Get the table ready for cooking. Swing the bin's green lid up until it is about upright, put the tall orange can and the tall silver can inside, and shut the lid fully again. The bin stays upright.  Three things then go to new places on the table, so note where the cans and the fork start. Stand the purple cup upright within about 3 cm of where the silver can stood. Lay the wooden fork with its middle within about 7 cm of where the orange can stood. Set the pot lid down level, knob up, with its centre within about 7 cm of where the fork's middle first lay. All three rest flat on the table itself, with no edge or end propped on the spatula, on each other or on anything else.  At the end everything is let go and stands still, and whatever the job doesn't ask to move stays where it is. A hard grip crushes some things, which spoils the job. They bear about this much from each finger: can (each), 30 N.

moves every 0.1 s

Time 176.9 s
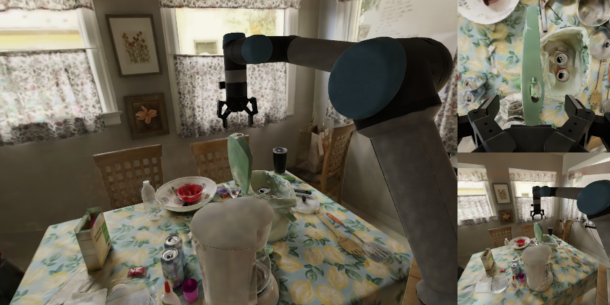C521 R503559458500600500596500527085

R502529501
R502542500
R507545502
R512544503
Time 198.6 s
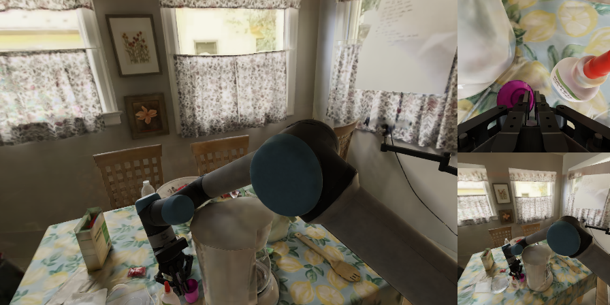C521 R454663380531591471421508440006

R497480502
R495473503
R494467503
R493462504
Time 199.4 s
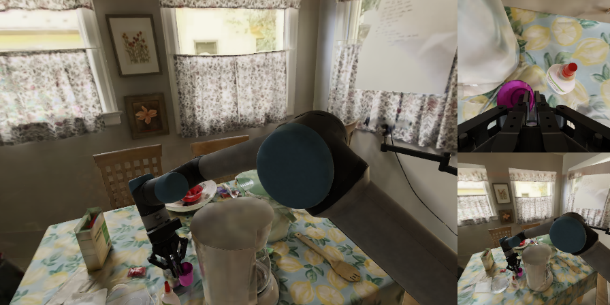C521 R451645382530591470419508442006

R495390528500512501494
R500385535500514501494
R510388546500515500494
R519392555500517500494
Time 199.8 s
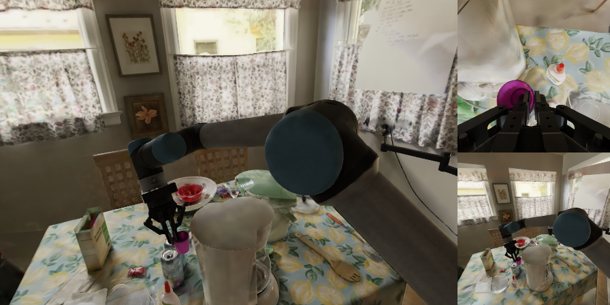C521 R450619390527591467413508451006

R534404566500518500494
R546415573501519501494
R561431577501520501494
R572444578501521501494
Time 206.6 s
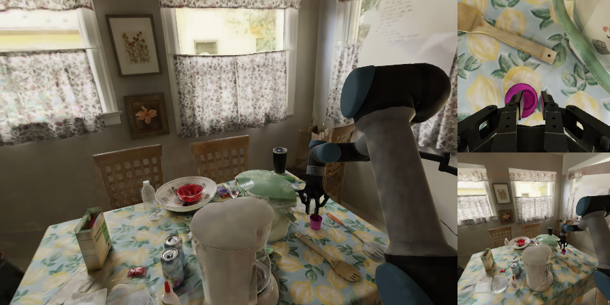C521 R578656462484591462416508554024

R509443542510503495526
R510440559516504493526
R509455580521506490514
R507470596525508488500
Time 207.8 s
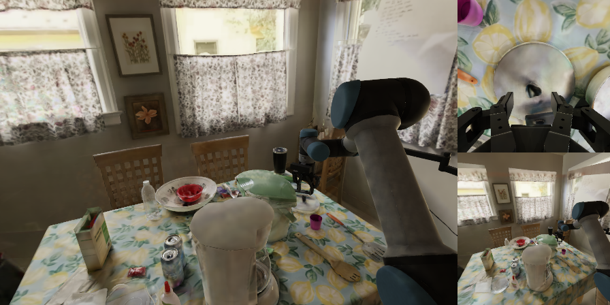C521 R582655501499600498424501565050

R499506504
R499502503
R499500502
R498499502
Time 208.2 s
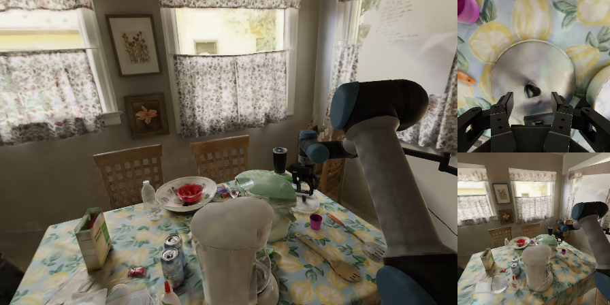C521 R582656502500600499424500565050

R499499502
hold
hold
hold
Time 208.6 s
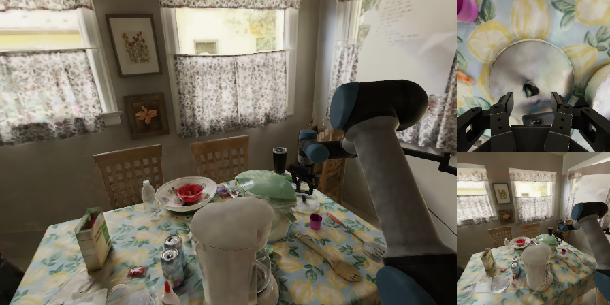C521 R581656503500600500424500565050

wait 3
R500505498
R499510497
R499517497
R499524497
R500524497
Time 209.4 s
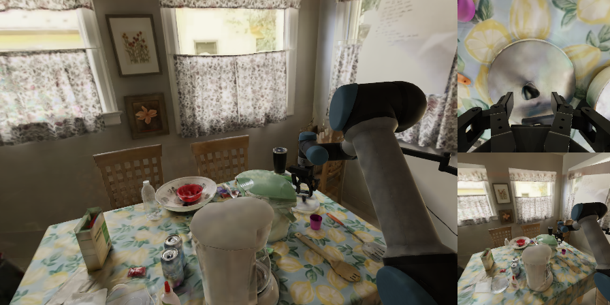C521 R581659502500600500424500565050

R500523498
R500520498
R500517498
R500513498
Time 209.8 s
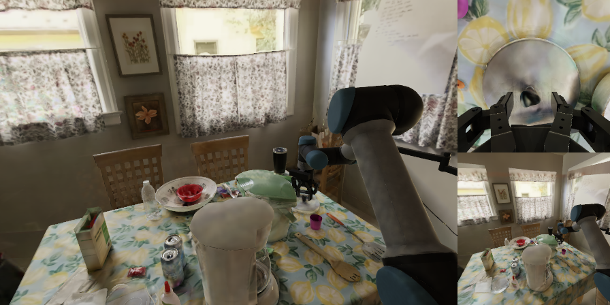C521 R581664502500600500424500565050

R500509498
R500506498
R500504498
R500503498
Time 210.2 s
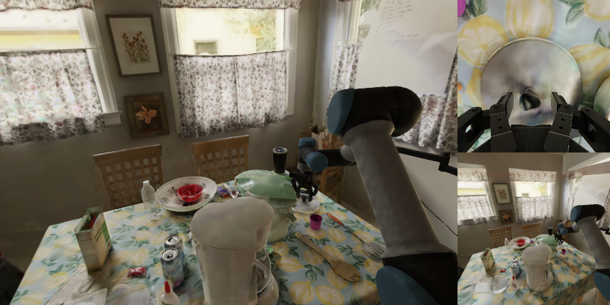C521 R581665502500600500424500565050

R500501498
hold
hold
hold
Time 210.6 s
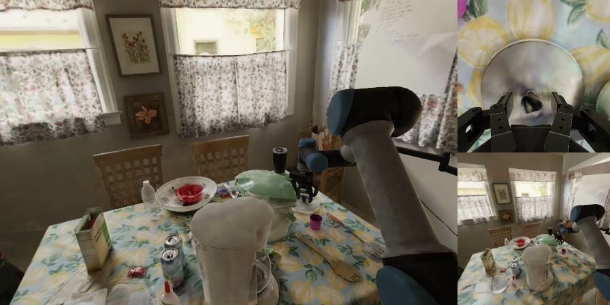C521 R581666502500600499424500565050

hold
R500498501
R500498501
R500498501
R500498501
R500498501
R500498501500500500460
R500498501501500500460
R500498501501500500460
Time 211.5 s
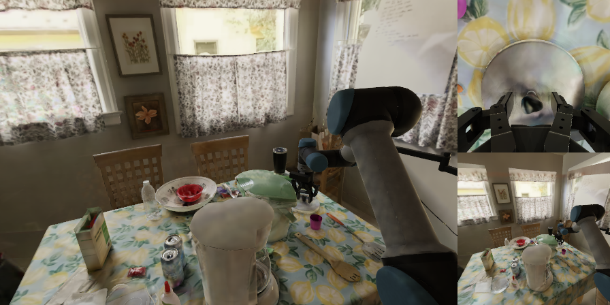C521 R581666502500600499424500565044

hold
R500500501500500500462
R500501500500500500476
R500501500500500500479
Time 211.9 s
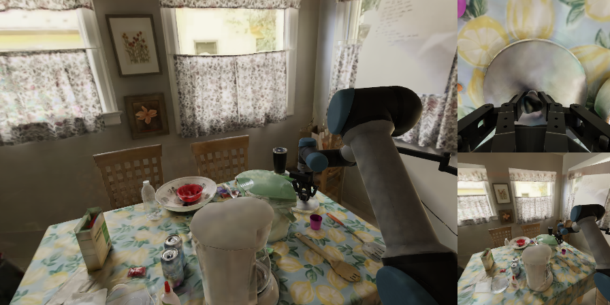C521 R581665502500600500424500565021

R500501500500500500479
R500501500500500500479
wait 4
R499498498
R499494496
R497494484
R495494473
R493495464
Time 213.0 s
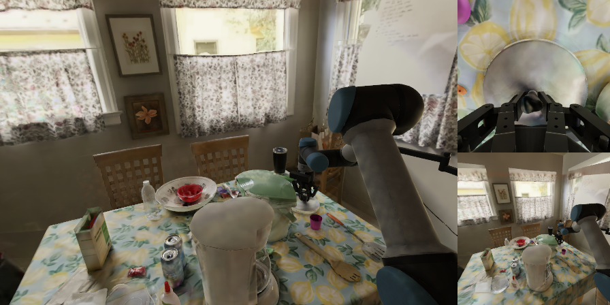C521 R581664499500600500424500565021

R492497459
R495490464
R500484471
R508467479
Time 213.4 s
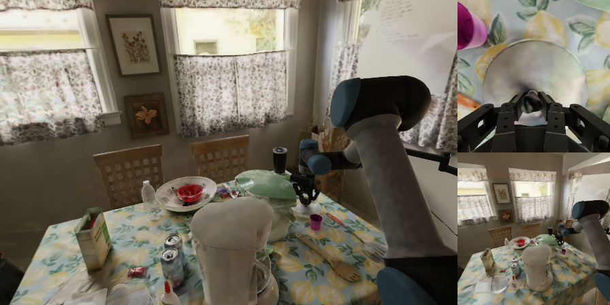C521 R580663490500600500424500565021

R516453485
R524434485
R530419484
R530411473500503500490
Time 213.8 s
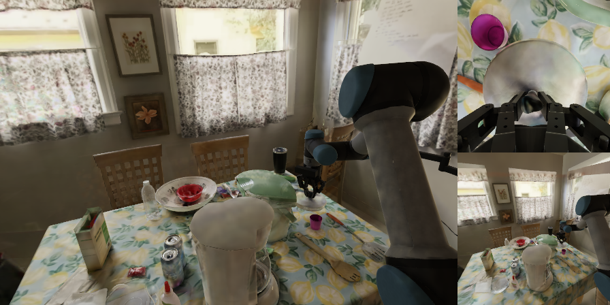C521 R584649487500600500424500565021

R528407463500507500490
R520418442500518500490
R512431423500527500490
R511448407500538500490
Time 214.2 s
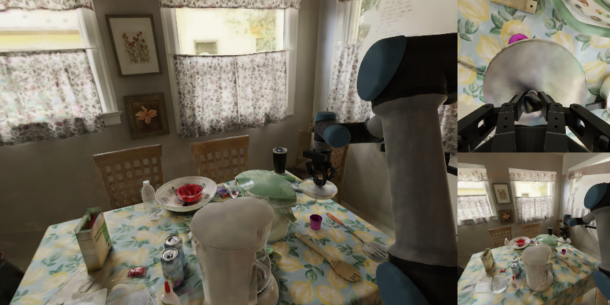C521 R589629475500600500432500574021

R512461397500545500490
R517483399500546500490
R521500404500544500490
R522532420500536500490
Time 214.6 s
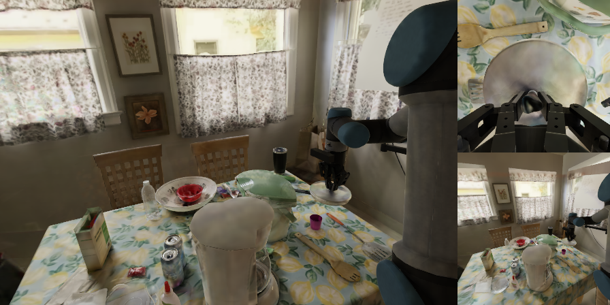C521 R592623451500600500463500593021

R522558433500529500490
R517576452500519500490
R513587465500512500490
R509583478500507500490
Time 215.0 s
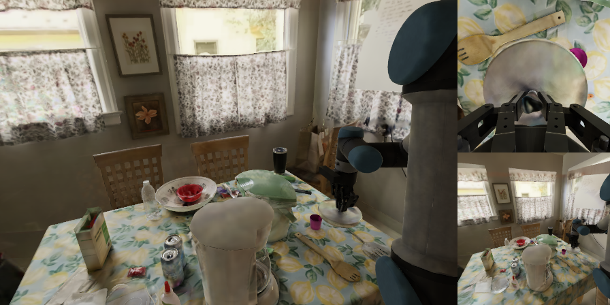C521 R596639439500600500481500598021

R506576485499503500490
R504560491
R502545494
R501530496
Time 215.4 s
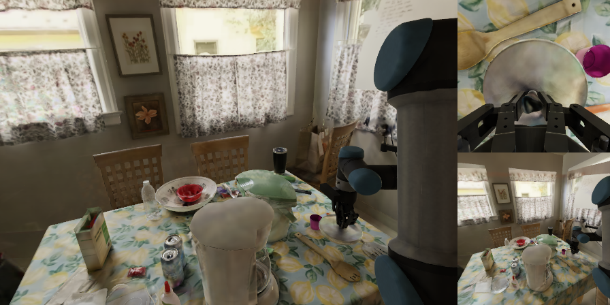C521 R597654436500600500483500599021

R501518497
R501510498
R501506498
R501503498
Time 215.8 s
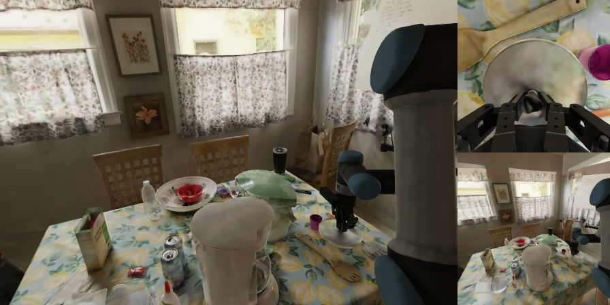C521 R597657436500600500483500599021

R501502498
R501502499
hold
hold
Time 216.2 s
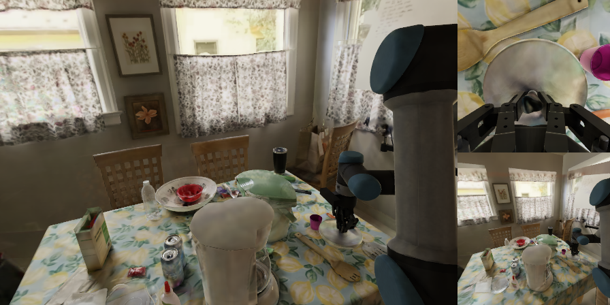C521 R598658436500600500483500599021

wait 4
R498504502
R496509503
R496514504
R496518504
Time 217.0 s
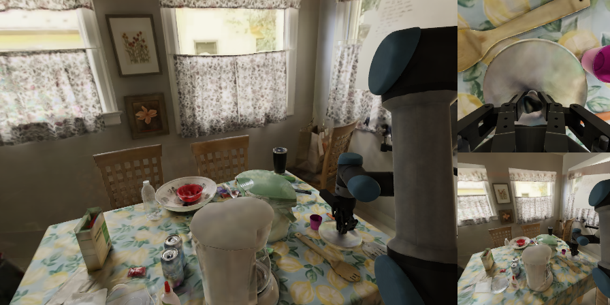C521 R597660436500600499483501599021

R497518503
R498517503
R498512502501500500529
R499508502501500500529
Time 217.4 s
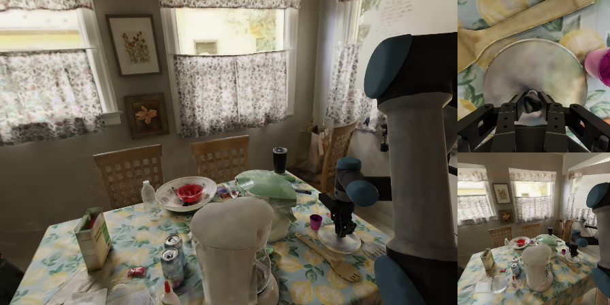C521 R597664436500600499483501599021

R499505502501500500529
R499503501501500500529
R499501500500500500525
R499501500500500500510
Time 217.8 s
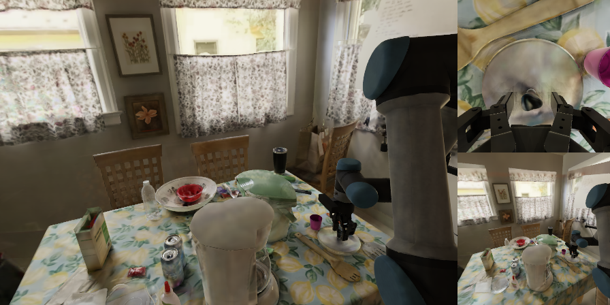C521 R597665437500600500483500599049

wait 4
R500492500
R500485500
R500466500500500500535
R500448501500500500535
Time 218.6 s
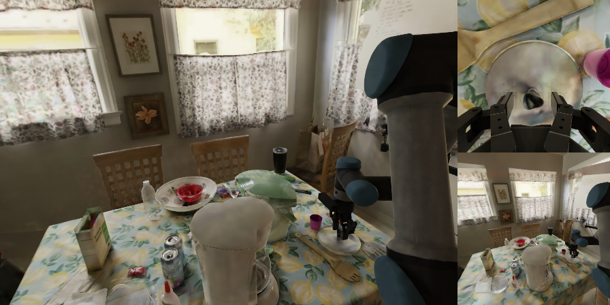C521 R597662436500600499483501599050

R500425501501500500535
R500406502501500500535
R500397501501500500524
R500392501501500500508
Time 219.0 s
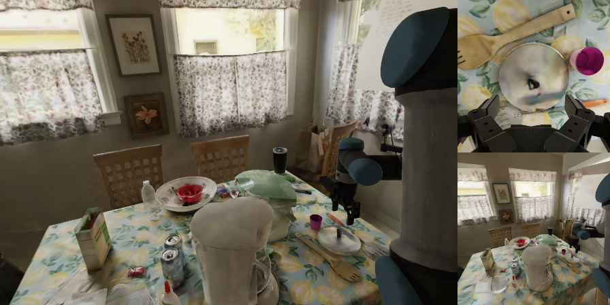C521 R597643436500600499483501599085

R500401500
R500412500
R500431500
R501447500
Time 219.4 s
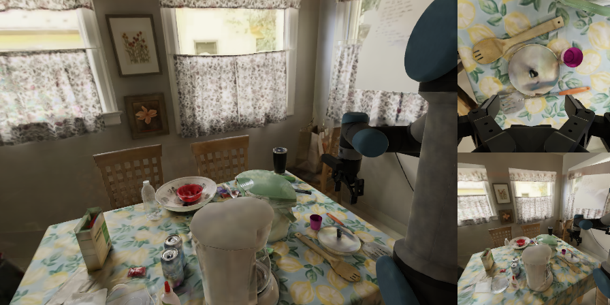C521 R597622436500600499483500599085

R501465501
R501478501
R501487501
R501492501
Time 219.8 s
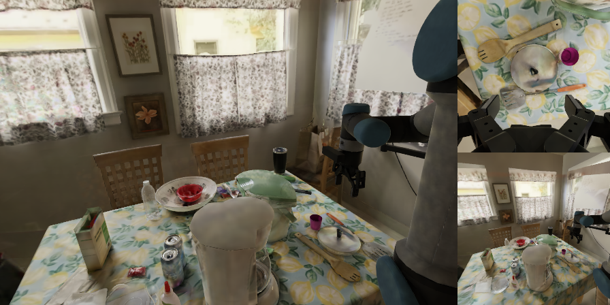C521 R597616436500600500483500599085

R501494501
R501496501
R500497501
hold
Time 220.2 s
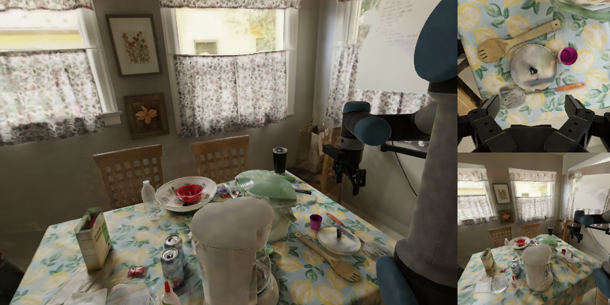C521 R597615436500600500483500599085

hold
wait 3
R498506503500502500500
R496511506500504500500
R491522515500513500481
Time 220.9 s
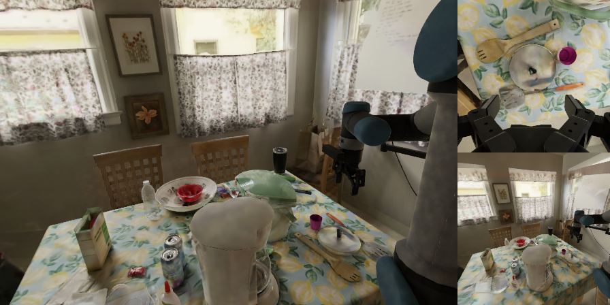C521 R596615437500600500485500599085

R486533523499522500481
R480542531499534500481
R476549536499544500490
R474552537500551500493
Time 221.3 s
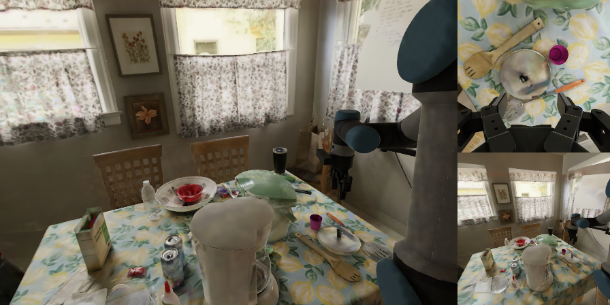C521 R592624444500600500510500600065

R474553537500556500500
R474555536500558500500
R475557535500559500500
R477560531500557500500
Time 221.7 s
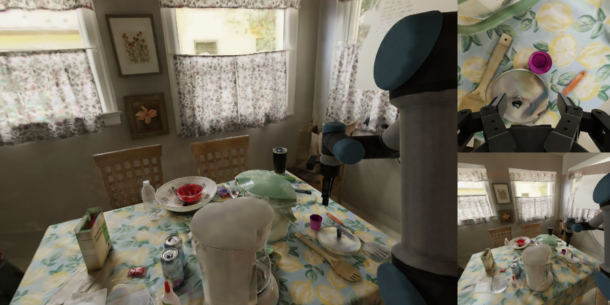C521 R587637453500600500554500584066

R479562529500554500500
R484561522500544500500
R487558517500535500500
R491548511500523500500
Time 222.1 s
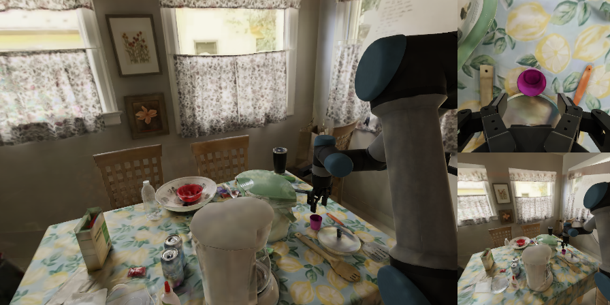C521 R583651459500600501582500557066

R494538506499514500500
R497526503499508500500
R498516501499504500500
R499510500
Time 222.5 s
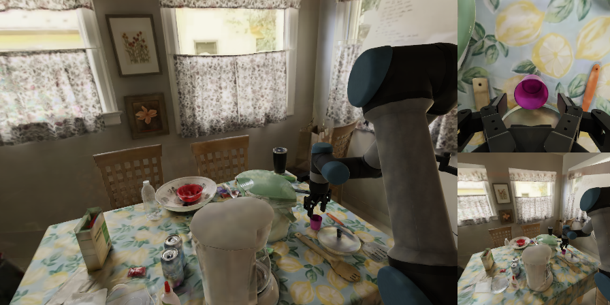C521 R582657460500600500587500549066

R499506500
R499504499
R499503499
hold
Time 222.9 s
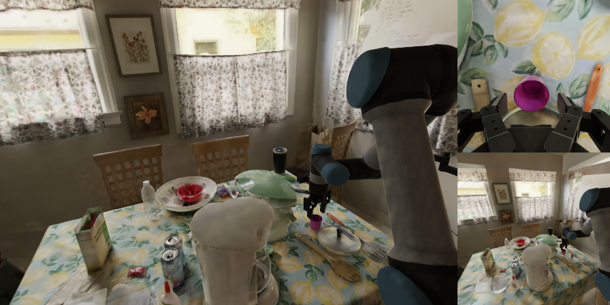C521 R582659460500600500587500548066

hold
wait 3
R501504499
R501508499
R501514499
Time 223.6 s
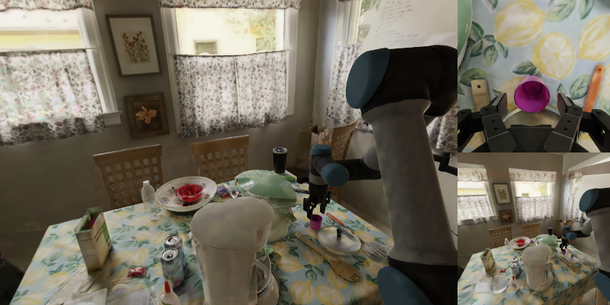C521 R581659460500600500587500549066

R501518498
R501519498
R501518498
R501514498
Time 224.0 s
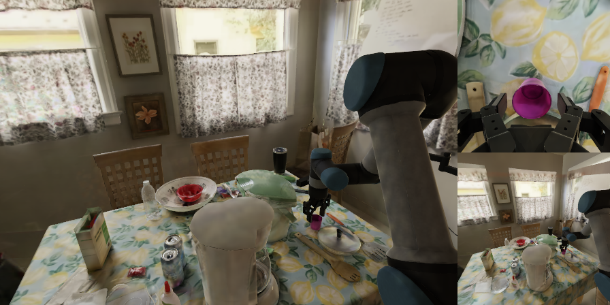C521 R581663460500600500587500549066

R501509498
R501506498
R501503499
R501502499
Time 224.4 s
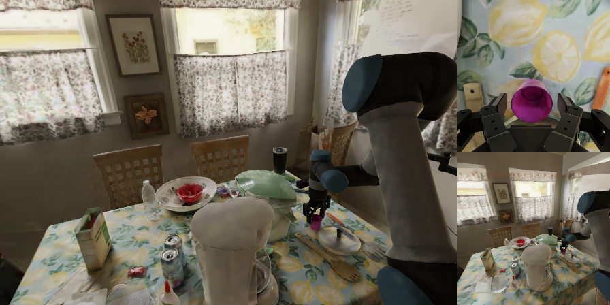C521 R581665460500600500587500549066

R501502499
R501501499
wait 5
R500500500500500500460
R500500500501500500460
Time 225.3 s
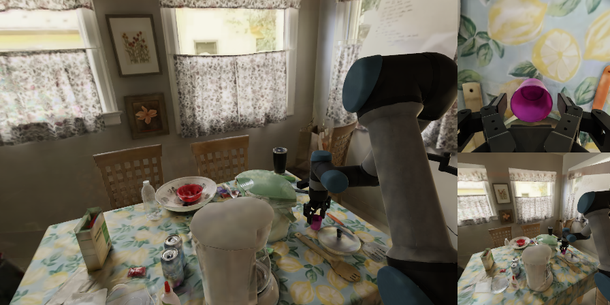C521 R582665459500600500587500549066

R500500500501500500460
hold
R500500500500500500460
R500499500500500500460
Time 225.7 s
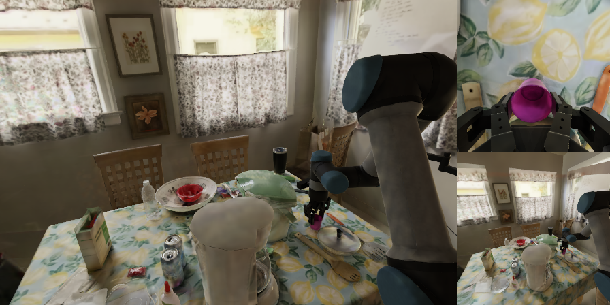C521 R582665459500600500587500549047

R500499500500500500460
R500499500500500500460
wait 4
R501497499
R502495498
R502497497
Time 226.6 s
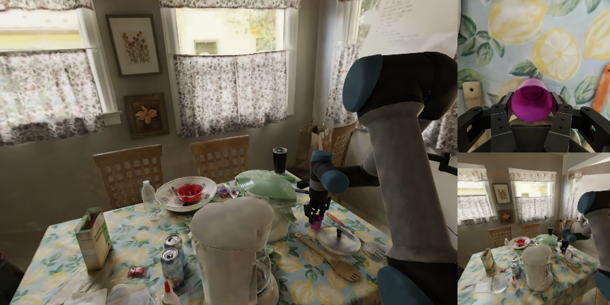C521 R582665459500600500587500549047

R502499496
R502501497500500500519
R501502498500500500519
R501501499500500500519
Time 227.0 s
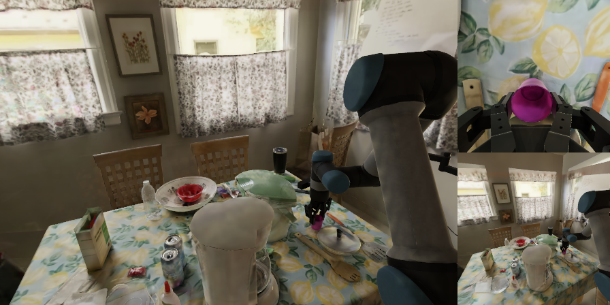C521 R582665458500600500587500549047

R501501500500500500519
R500501500500500500518
hold
hold
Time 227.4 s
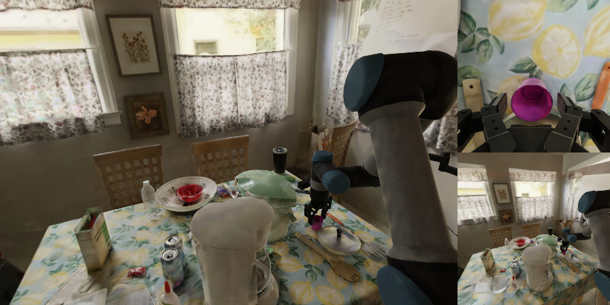C521 R582665458500600500587500549066

hold
R500495500
R500489500
R500473500500500500519
R501458499500500500519
R505439496500500500519
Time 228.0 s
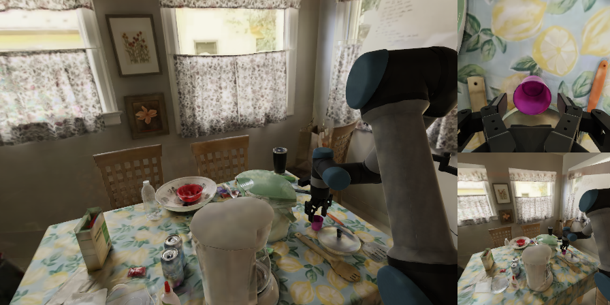C521 R582660458500600500587500549071

R509424493500500500519
R513411490500500500508
R516403488
R516403487
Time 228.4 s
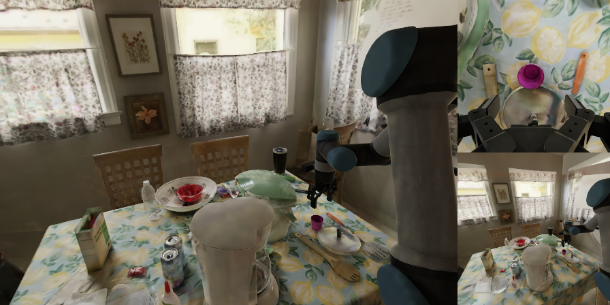C521 R585641456500600499587500549084

R516406487
R514418489
R512429490
R509445493
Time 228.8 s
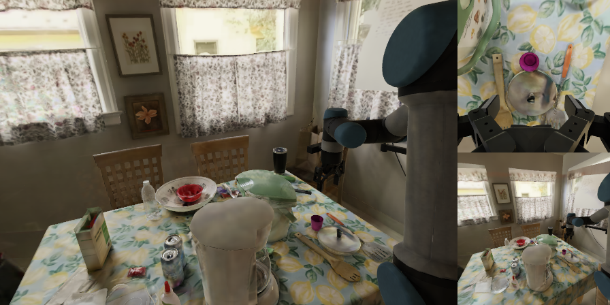C521 R588621453500600499587500549084

R507459495
R505473497
R503483499
R502489500
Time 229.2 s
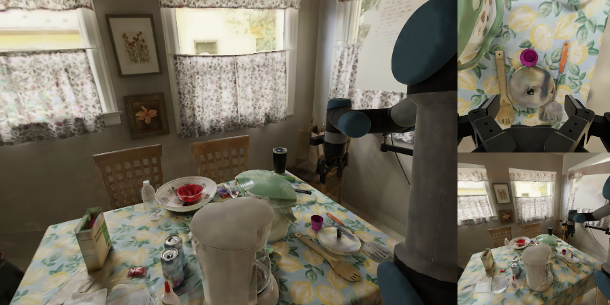C521 R590614451500600499587500549084

R501493501
R501495501
R500496501
R500498501
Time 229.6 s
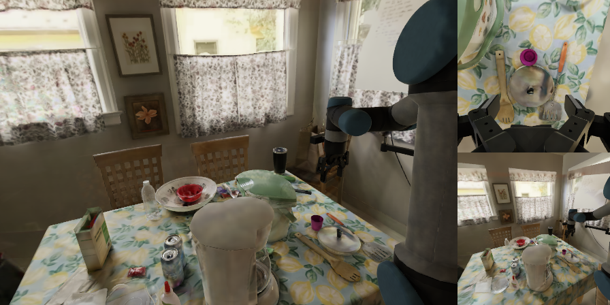C521 R590613451500600500587500549084

hold
hold
hold
hold
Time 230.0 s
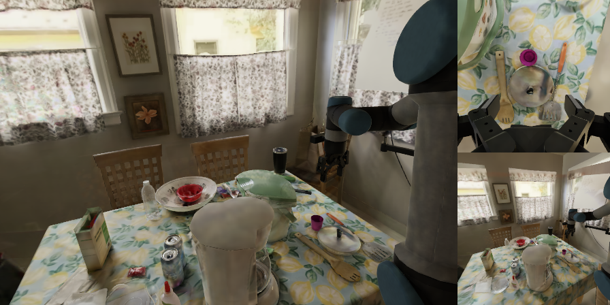C521 R590612452500600500587500549084

hold
hold
hold
hold
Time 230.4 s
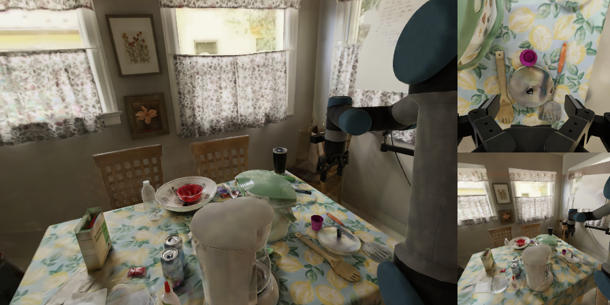C521 R590612452500600500587500549084

hold
hold
hold
hold
